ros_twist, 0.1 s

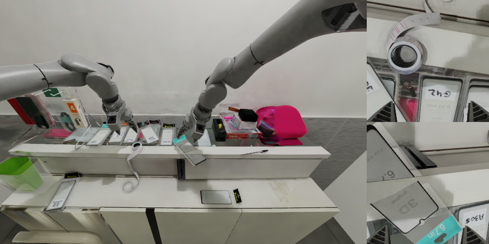R 599 6 85, 31 27 -91, 1 96 28, 80. L 625 320 105, 34 6 -94, -17 99 0, 79. Base. Camera 60 21 541, 83 0 -55, 1 -100 1

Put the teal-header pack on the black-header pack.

right_twist: {linear: {x: -0.028, y: 0.055, z: -0.015}, angular: {x: -0.34, y: 0.00, z: 1.10}}
right_gripper: {position: 0.082}
left_twist: {linear: {x: 0.000, y: 0.000, z: 0.000}, angular: {x: 0.00, y: 0.00, z: 0.00}}
left_gripper: {position: 0.081}
cmd_vel: {linear: {x: 0.000, y: 0.000}, angular: {z: 0.00}}
